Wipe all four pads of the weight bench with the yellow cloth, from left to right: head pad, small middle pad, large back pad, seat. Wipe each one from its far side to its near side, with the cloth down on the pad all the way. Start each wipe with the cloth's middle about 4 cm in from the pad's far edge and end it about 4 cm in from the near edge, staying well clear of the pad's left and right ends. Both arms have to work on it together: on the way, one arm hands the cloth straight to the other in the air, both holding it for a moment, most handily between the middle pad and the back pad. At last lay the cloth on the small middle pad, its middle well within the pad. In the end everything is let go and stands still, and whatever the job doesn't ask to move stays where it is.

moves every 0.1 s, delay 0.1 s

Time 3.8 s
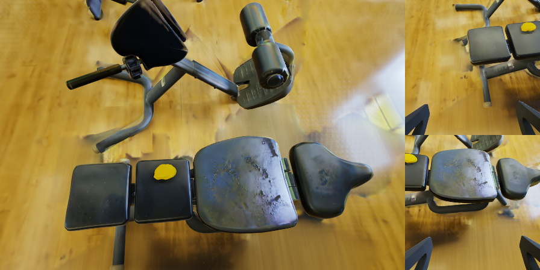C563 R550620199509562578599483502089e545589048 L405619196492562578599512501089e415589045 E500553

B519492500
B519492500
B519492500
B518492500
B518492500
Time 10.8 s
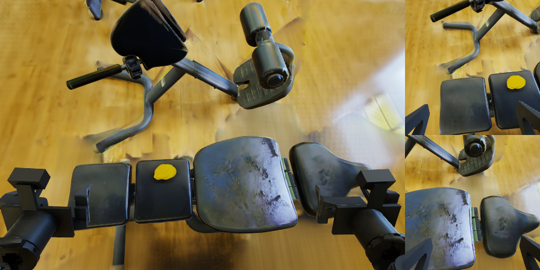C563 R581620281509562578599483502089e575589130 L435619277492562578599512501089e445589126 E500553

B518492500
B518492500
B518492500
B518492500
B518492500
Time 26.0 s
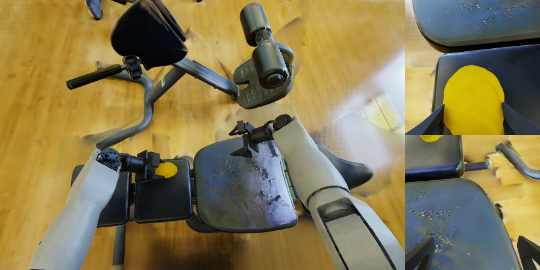C563 R535700338423564497499504600084e571613246 L472706314573568507505506400055e426641205 E500553

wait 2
L487496500500497500500
L476490499500494500500
L464488499501492500500
L459491498501491501500
L461494497500491501500
L465495496500492501500
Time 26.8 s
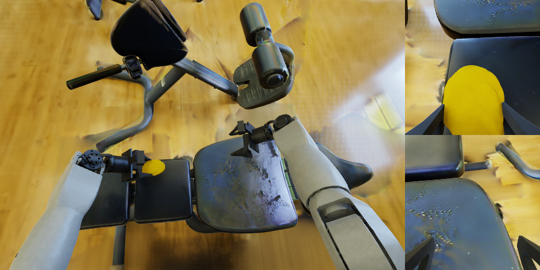C563 R536700338423564497499504600084e571613246 L457700314572567517517506402055e418640198 E500553

L466496497500492500500
L464496497501492500500
L462498497501492501500
L462499496500492501500
L463500497500492501500
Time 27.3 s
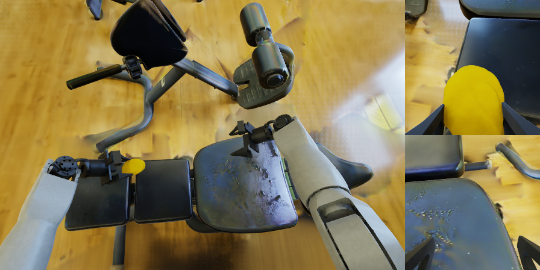C563 R536700338423564497499504600084e571613246 L441697313569567527530507405055e411639191 E500553

L464500498501492500500
L464502498501492500500
L463503497500492501500
L464507497500492501500
L463509497500492500500
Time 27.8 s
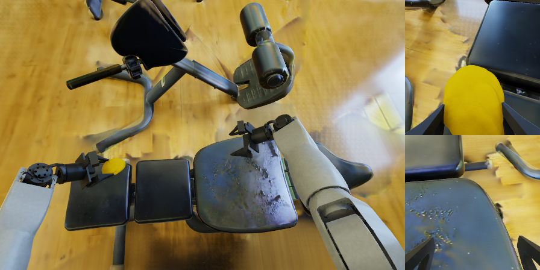C563 R536700338423564497499504600084e571613246 L424696312564567537542509410055e405638186 E500553

L467518497500492500500
L472525497500493501500
L484529498500496500500
L494529499
L502524501
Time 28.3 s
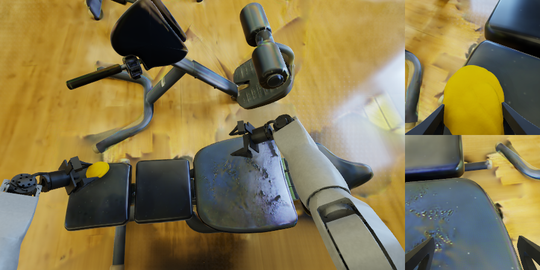C563 R536700338423564497499504600084e571613246 L408705310559568544552509415055e404637185 E500553

L507516504
L506507496
L505506486
L504507471
L501508461
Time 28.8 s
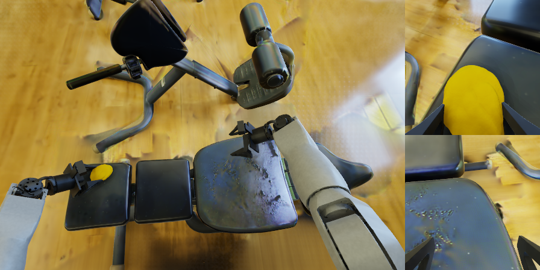C563 R536700338423564497499504600084e571613246 L411709308560566545552510415055e405639183 E500553

L498508457
L499508457
L501508458
L502508458
L502508458
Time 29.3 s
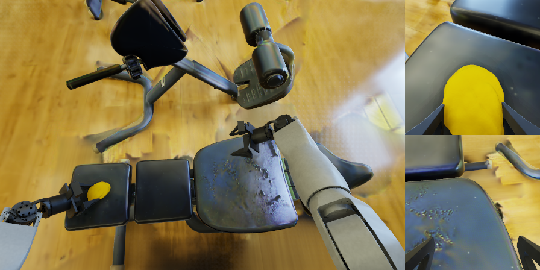C563 R536700338423564497499504600084e571613246 L412709291560566545552510415055e400639165 E500553

L502508459
L501508472
L501508477
L501506480
L501500483
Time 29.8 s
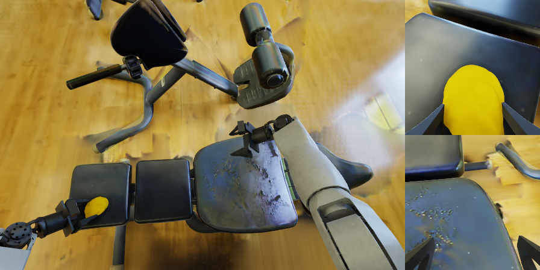C563 R536700338423564497499504600084e571613246 L413710278560566545552510415055e396638152 E500553

L500493490
L499484497
L499476501
L499484501
L500496499
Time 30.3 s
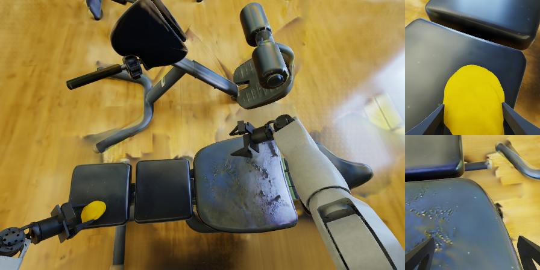C563 R536700338423564497499504600084e571613246 L413703275560567544552510415055e393635147 E500553

L500502499
L502504498
L501503499
L501503500
L501502500
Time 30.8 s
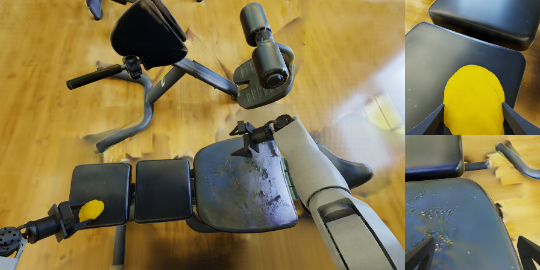C563 R536700338423564497499504600084e571613246 L413702274560567544552510415054e393634147 E500553

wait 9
L510500508500502500500
L520497516500503500500
L529494525500504500500
L530490530501504500500
L528490531502504500500
L528491530502503499500
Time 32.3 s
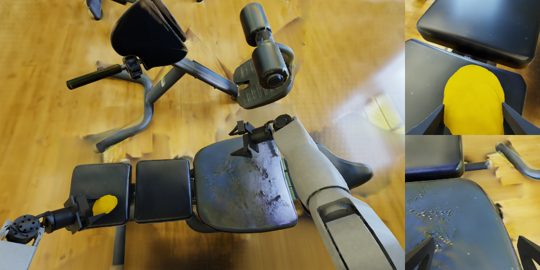C563 R535700338423564497499504600084e571613246 L424702281562568539547508412054e396637154 E500553

L528494528501503499500
L530495527500504500500
L530495527500504500500
L528493529501504499500
L528494529501504499500
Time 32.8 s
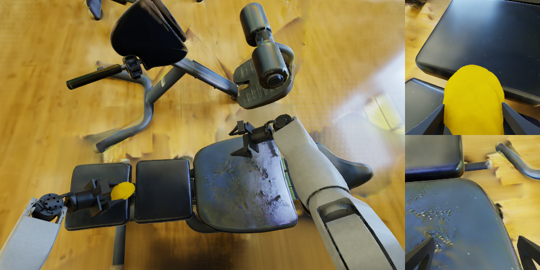C563 R535700338423564497499504600084e571613246 L438701292565568535541507409054e402641167 E500553

L528495529501503500500
L530496529501503500500
L530497528500504499500
L530499528500504499500
L529498529501504500500
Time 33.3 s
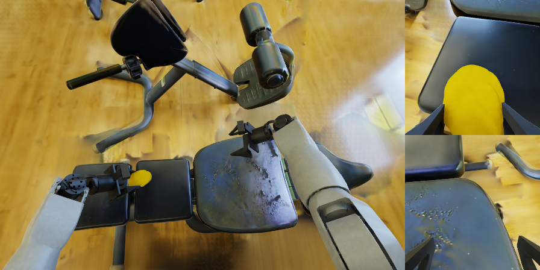C563 R535700338423564497499504600084e571613246 L451701304567568530535506407054e410643181 E500553

L530500528501504500500
L530503527501504499500
L527510525501503499500
L524517523500503499500
L515522515
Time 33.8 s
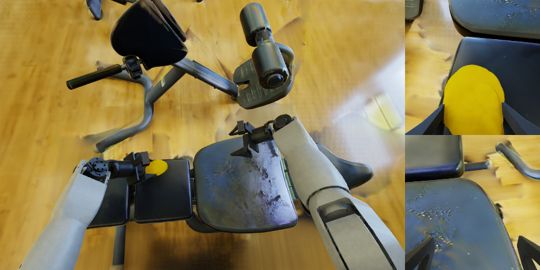C563 R535700338423564497499504600084e571613246 L465706316569568525529506404054e422644195 E500553

L508523509
L502519504
L498517502
L498508495
L497506488
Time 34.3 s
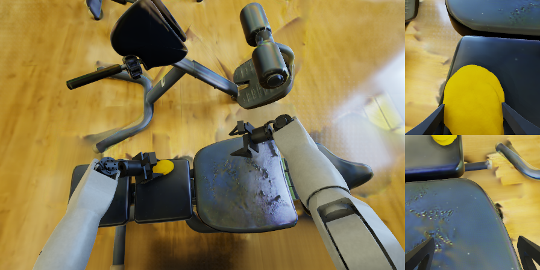C563 R535700338423564497499504600084e571613246 L468712318571566525528506404054e427644200 E500553

L498506475
L497507466
L495507462
L495507462
L496507462
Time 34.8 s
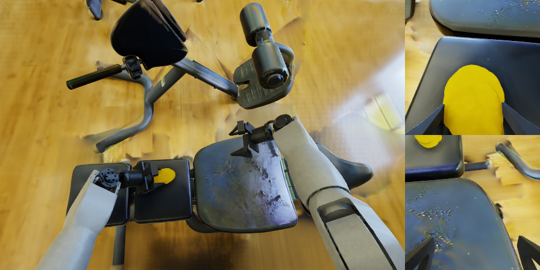C563 R535700338423564497499504600084e571613246 L470712306570566526529507404054e422647187 E500553

L497507462
L497507462
L497507462
L498507463
L498506464
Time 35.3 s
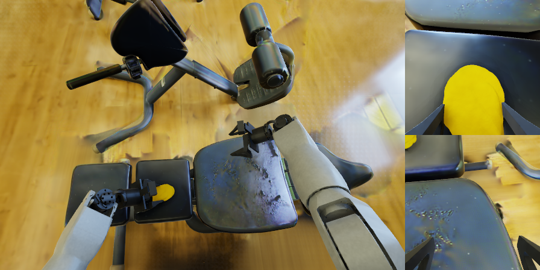C563 R535700338423564497499504600084e571613246 L471712290570566526529507404054e416649173 E500553

L497506475
L497506480
L497506482
L497500485
L496493491
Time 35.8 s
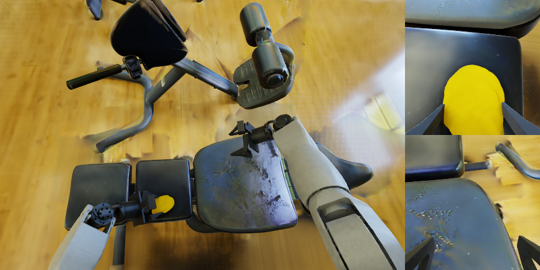C563 R535700338423564497499504600084e571613246 L471712282570566526529507404054e413648165 E500553

L497483497
L497476501
L497483502
L497494501
L498502500
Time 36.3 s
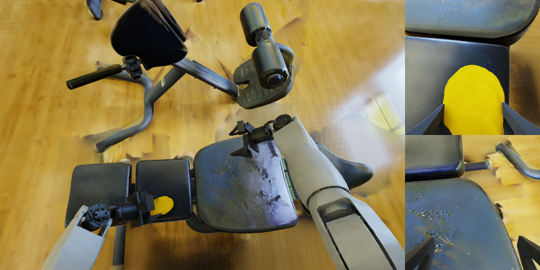C563 R535700338423564497499504600084e571613246 L471705281570567525528507404054e410647162 E500553

L498503499
L498502499
L498501500
L499502500
hold
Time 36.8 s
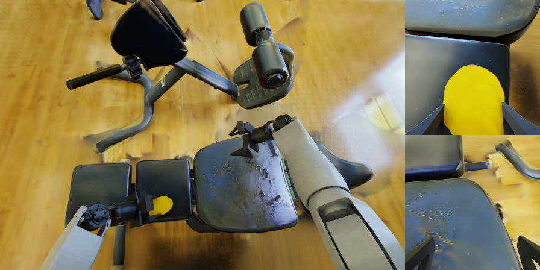C563 R535700338423564497499504600084e571612246 L470705281569567525528506404054e410647164 E500553

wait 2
R498495498 L504496511500502500500
R497493498 L509491523501505500500
R496490496 L507488522501503499500
R494490492e536541467 L512478530503503498500
R494490489e542551461 L508485519e505500517
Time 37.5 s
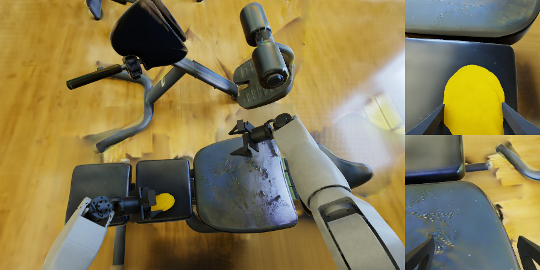C563 R534697339424564496498504600084e572612245 L472705285571568521524505403054e412645169 E500553

R492489478e549561451 L509490522501504499500
R497496464e548558447 L514491527500505499500
R496497459e543552447 L519488532500506499500
R490496457e535544450 L522480539502506498500
R486496458e528536455 L522480538502506498500
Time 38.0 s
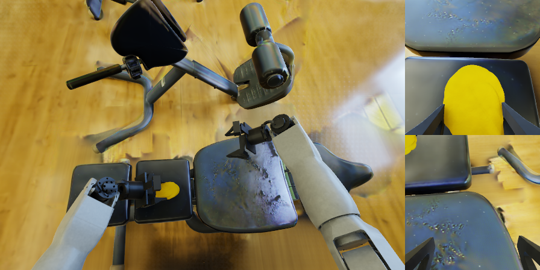C563 R530692332424565497498503600084e584628231 L477701295573567514516503401054e416644182 E500553

R485501462e519529463 L523484535502506499500
R484506467 L525486532502506499500
R482506476 L531488526501506498500
R480503481 L533489523501506498500
R487504489 L524492515501504499500
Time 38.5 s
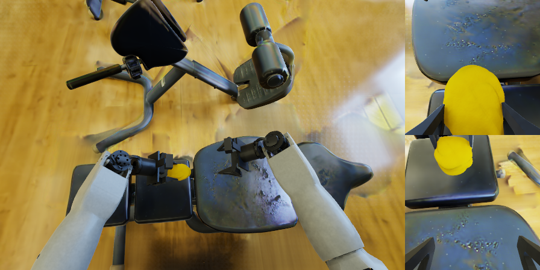C563 R522692317423564496498504600084e592639217 L487694310576565508506505400054e425642199 E500553

R487503494 L522495510
R485503496 L522497506
R484502496 L520499505
R484502495 L518500504
R488502497 L517498504
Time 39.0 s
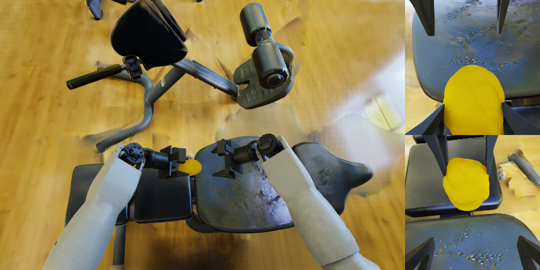C563 R516691315424564496498504600084e590641215 L496693313576565505503505400054e431641204 E500553

R492503498 L514498503
R493504499 L511499503
R494504499 L511500502
R493503499 L511499502
R493502499 L511499502
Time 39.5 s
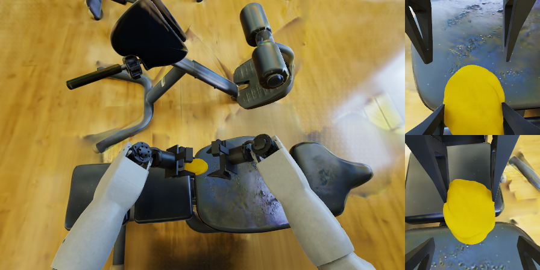C563 R512691314423564496498503600084e588641215 L502692314576565506503505400054e434642205 E500553

R495503499 L510499502
R497503499 L507499502
R498503500 L505499502
R499503500 L503499502
R500503499 L502499503
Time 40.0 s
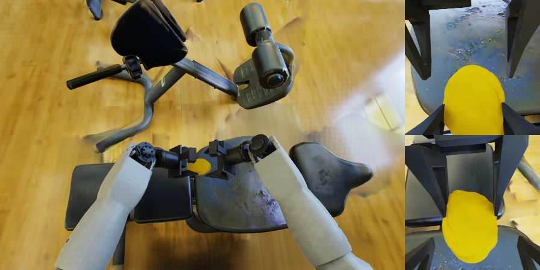C563 R511691314423564496498503600084e588641215 L503692314576565506503505400054e435642206 E500553

R500503499 L502499502
R500503499 L502500501
R500503500
R500502500 L500502500
L500502500
L500502500
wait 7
R497503499
R494504499
R492504499
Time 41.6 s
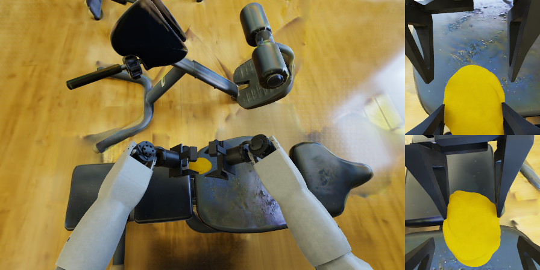C563 R510691314424564497498503600084e587641215 L504692314576565506503505400054e436642206 E500553

R493504498
R495504499
R496504499
R498503499499501500495
R499502499499500500495
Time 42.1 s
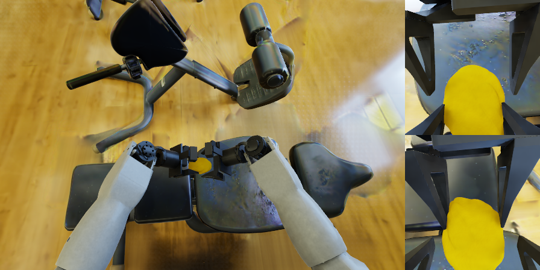C563 R508692314424565497499504600082e586642215 L504692314576565506503505400054e436642206 E500553

R500502499500500501490
R500502500500500501490
R500502499500500500490
R500502499500500500490
R500502500500500500490
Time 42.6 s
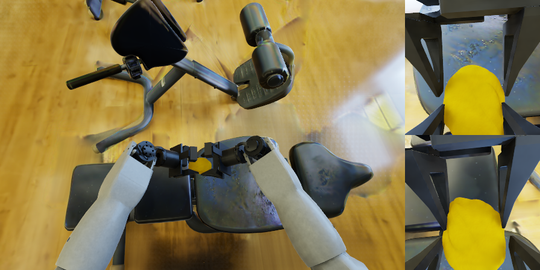C563 R508692314424565497499504600065e585642215 L504692314576565506503505400054e436642206 E500553

R500502500500500500490
R500501500500500500490
R500501500500500500490
R500502500500500500490
R500502500500500500495
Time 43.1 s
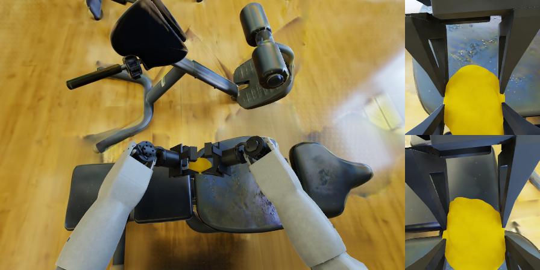C563 R508693314424565497499504600056e585642215 L504692314576565506503505400054e436642206 E500553

R500501500500500500495
R500501500500500500495
R500502500500500500505
R500502500
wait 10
L500501500500500500529
L500501500500500500529
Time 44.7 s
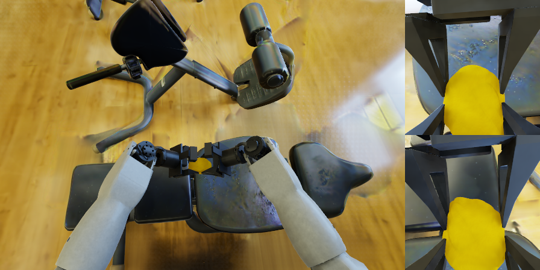C563 R508693314424565497499504600056e585642215 L504692314576565506503505400059e436642206 E500553

L500502500500500500520
hold
hold
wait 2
L490497501
L481492502
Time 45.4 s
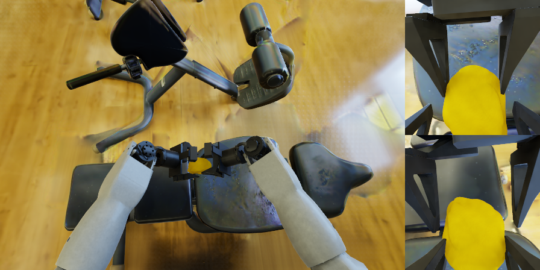C563 R507693313424565497499504600056e585642215 L504692314576565506503505400082e435641206 E500553

L483494502
L480494504
L482495502
L484495502
L486496502
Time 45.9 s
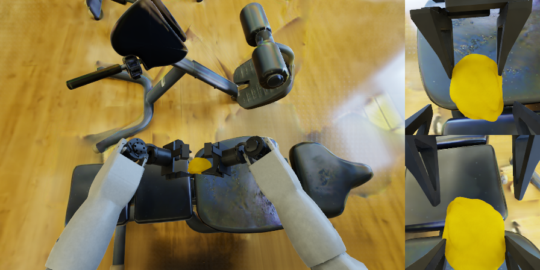C563 R507693313424565497499504600056e585642215 L497688315576565505503505400082e432640206 E500553

L488496502
L489496502
L490497502
L490497502
L490497502
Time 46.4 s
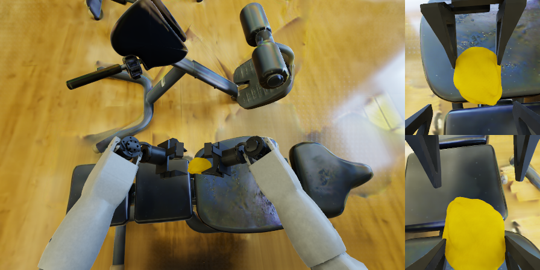C563 R507693313424565497499504600056e585642215 L494687315576565505503505400082e430640206 E500553

L491498501
L494499501
L496500500
L498501500
L498501500
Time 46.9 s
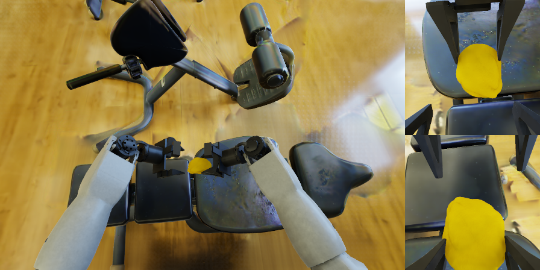C563 R507693313424565497499504600056e585642215 L492686315576565506503505400082e429639206 E500553

L498501500
L498501500
L498501500
L498501500
L499501500
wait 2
L500502500
L500502500
R511502508500504500500 L488500498500499500500
R521502515500509499500 L476499495499497500500
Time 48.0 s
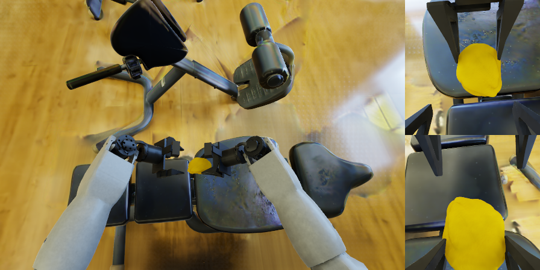C563 R508693314424564497499504600056e586642215 L491685315576565506503505400082e427639205 E500553

R528504520500512498500 L465498494499496500500
R532506520500511498500 L461502491498496501500
R532506520500511498500 L463504489498496501500
R531506521500511498500 L466502490498496500500
R530506521500511498500 L467500491498496500500
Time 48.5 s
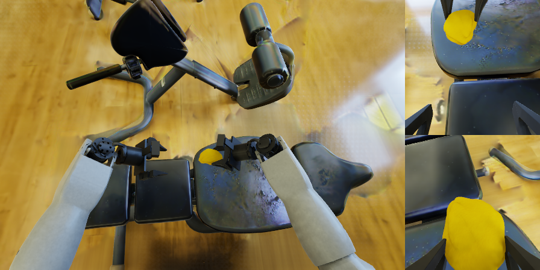C563 R519693323426566511517503598056e588641215 L476682313576564510509505401082e419638200 E500553

R530507520500511498500 L466501491498496501500
R530507521500511498500 L465500491499496501500
R530508521500511498500 L465501490499496501500
R531510521500511498500 L465501490498496500500
R530510521500511498500 L466501490498496500500
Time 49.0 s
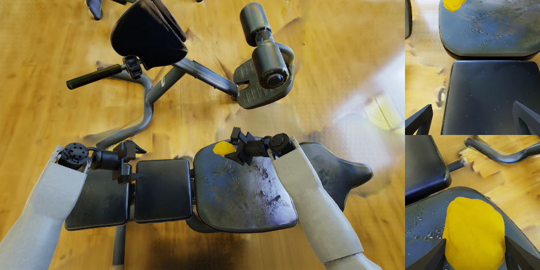C563 R534698333432569525537503593056e590641215 L458679309575564515517503401082e410636193 E500553

R529511521500511498500 L466501491498496501500
R527512521500512498500 L466501491498496501500
R522519518500511498500 L466500490498496500500
R517526514500510498500 L466500490499496500500
R507526508500505500500 L466501490498497501500
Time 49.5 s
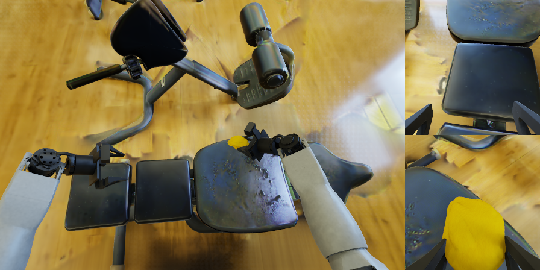C563 R548705342441571537554501584056e590639218 L443677306575564518523501403082e403634187 E500553

R500525503 L466502490498497501500
R498519502 L469500493499496500500
R498513503 L471501493499496500500
R500507495 L483505494498497501500
R501506485 L494506496
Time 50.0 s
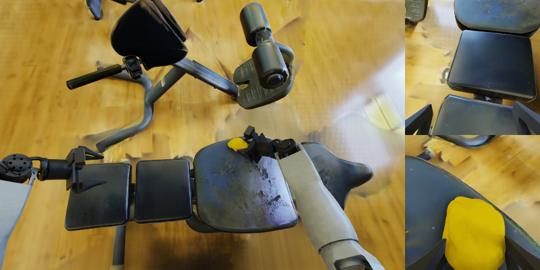C563 R548713344441570540556501583056e587639219 L428674303573565522529500404082e397631182 E500553

R502506470 L500505498
R506509461 L501505498
R509510458 L502504499
R508508459 L501504499
R505507460 L501503499
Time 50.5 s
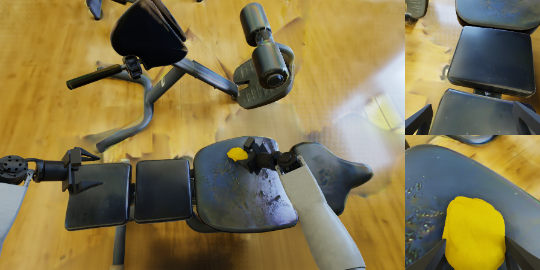C563 R548714329440570540556501583055e593647204 L427675302573565522530500404082e396630182 E500553

R504507459 L501503499
R505507459 L501503500
R506507459 L501502500
R506507459
R505507459
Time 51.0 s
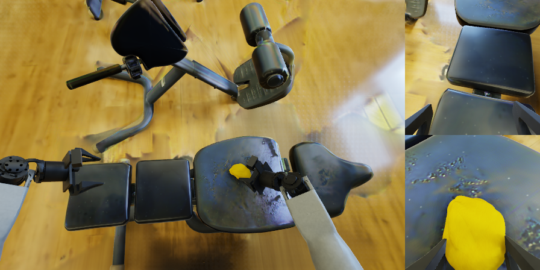C563 R549714312440570540556501583055e600652187 L427675302573565522530499404082e396630181 E500553

R505507459
R504506460
R504506459
R505507459
R505507458
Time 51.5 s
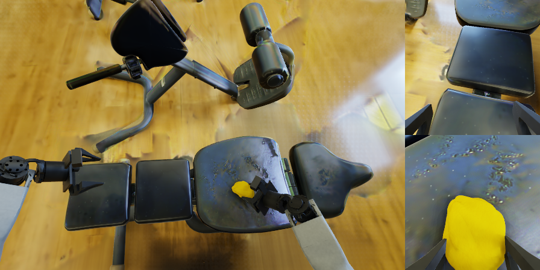C563 R550714295440570540556500583055e606654170 L427675302573565522530499404082e396630181 E500553

R504506459
R504506460
R503506461
R502505474
R503505479
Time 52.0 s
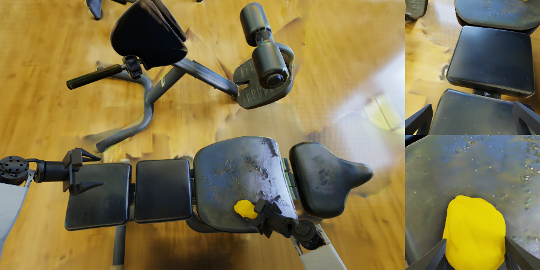C563 R552714277440570540556500583055e611654154 L427675302573565522530499404082e396630181 E500553

R503505480
R503499485
R502494491
R502493498
R502492501
